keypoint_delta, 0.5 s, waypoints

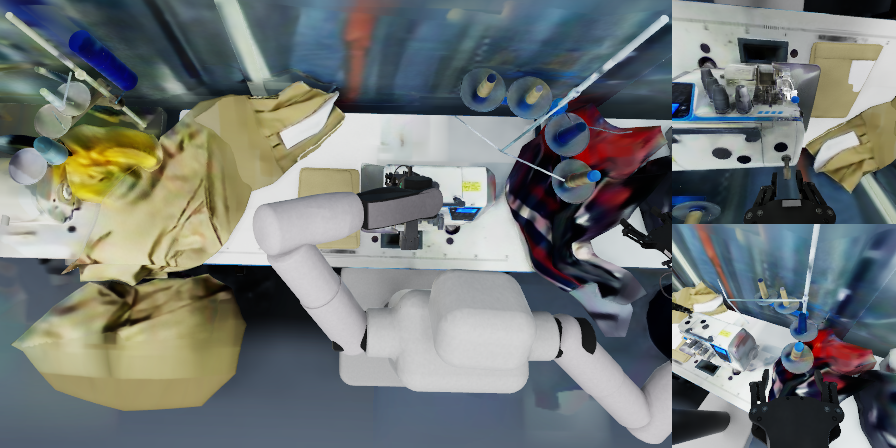R 684 978 163, -29 58 76, 94 2 34, 70. L 161 1134 306, -5 89 45, -100 -4 -5, 30. Camera 1416, 0 99 15, 100 0 0

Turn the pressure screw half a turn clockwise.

L499511505506501500496500500
